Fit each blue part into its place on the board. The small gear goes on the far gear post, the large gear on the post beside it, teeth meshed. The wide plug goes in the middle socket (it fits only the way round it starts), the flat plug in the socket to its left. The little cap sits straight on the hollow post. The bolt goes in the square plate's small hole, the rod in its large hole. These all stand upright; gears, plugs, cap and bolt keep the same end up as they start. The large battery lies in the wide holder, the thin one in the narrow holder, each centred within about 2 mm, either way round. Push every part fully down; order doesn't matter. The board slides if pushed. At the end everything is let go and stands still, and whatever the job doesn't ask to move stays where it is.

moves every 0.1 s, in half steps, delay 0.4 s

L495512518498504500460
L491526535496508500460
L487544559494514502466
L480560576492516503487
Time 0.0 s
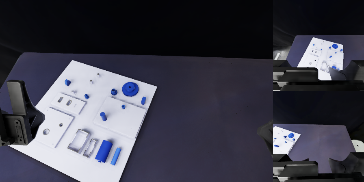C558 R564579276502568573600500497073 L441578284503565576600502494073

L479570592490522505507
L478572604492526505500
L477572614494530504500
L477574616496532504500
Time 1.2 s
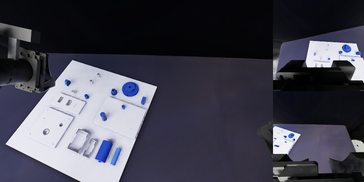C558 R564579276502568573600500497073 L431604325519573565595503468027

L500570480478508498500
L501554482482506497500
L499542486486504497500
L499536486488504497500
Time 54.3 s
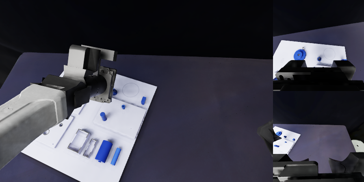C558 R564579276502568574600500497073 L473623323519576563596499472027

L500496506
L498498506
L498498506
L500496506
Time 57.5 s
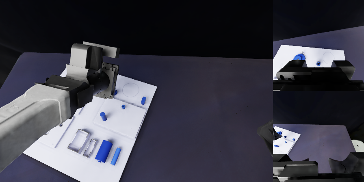C558 R564579276502568574600500497073 L475621328520570568596500471026

L503528518498498500500
L503530514
L503532512496498500500
L503534510
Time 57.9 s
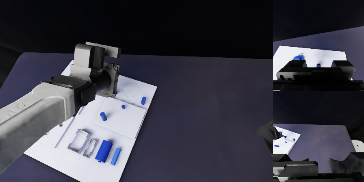C558 R564579276502568574600500497073 L475624330520571568596500471026

L503530508
L501526508
L501522508
L501522508
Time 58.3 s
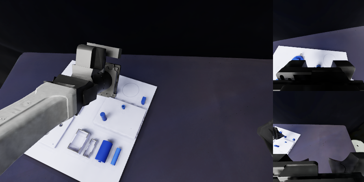C558 R564579276502568574600500497073 L475625331520571568596500472026

L503522508
L503518508
L502510506
L500500504
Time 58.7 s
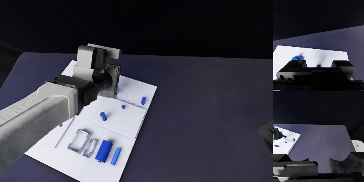C558 R564579276502568574600500497073 L475626331520571567596500472026

L500494504
L502494504
L502496502
hold
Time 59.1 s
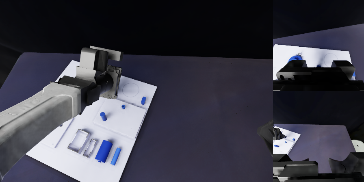C558 R564579276502568574600500497073 L475629331519572566596500472026

hold
hold
L500504498
L500506496
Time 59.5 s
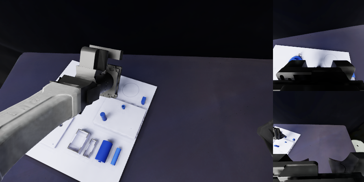C558 R564579276502568574600500497073 L476629332519572567596500472026

L500506496
L498506496
L498508494
L498508494
L499508492
L497508492
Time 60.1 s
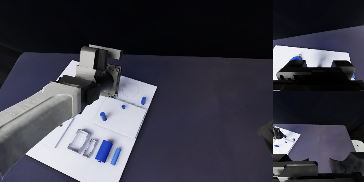C558 R564579276502568574600500497073 L476628332520571568596500472026

L497508492
L498508494
L500506494
hold
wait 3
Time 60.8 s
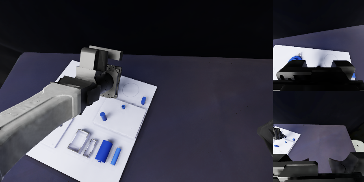C558 R564579276502568574600500497073 L476629332519572567596500472026

hold
L500498502500502500484
L500498502500502500484
L500496502500502500494
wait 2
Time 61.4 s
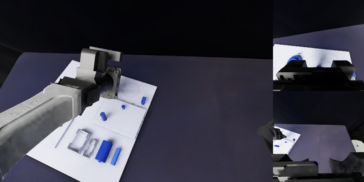C558 R564579276502568574600500497073 L475630331519572567596500472016

hold
L500468504506500500490
L500438506512500497490
L501418508516500497490
L503396508520500494490
L479396532524496494490
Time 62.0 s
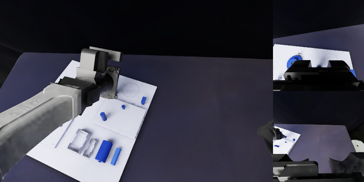C558 R564579276502568574600500497073 L475630332519572567596500472013

L452408556522490496490
L421438583520482496490
L400462601516478499490
L416514579504482500490
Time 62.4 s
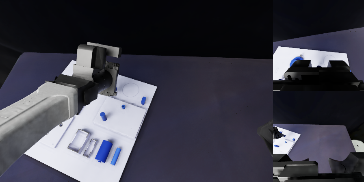C558 R564579276502568574600500497073 L476621333520568571596500472012

L442562549492488503490
L477580514484496503490
L500570500486502503490
L508542497490502503490
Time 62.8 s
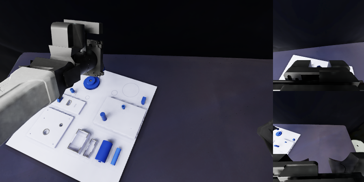C558 R564579276502568574600500497073 L461610348513558581599500484012

L508520501
L508510503
L508510503
L508510503
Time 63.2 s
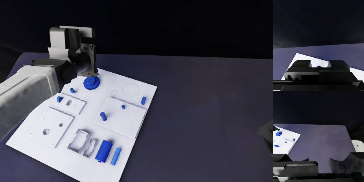C558 R564579276502568574600500497073 L457622349510564576599500487012

L508510503
L508510503
L508510503
L508508501
L508504499
L504500500
hold
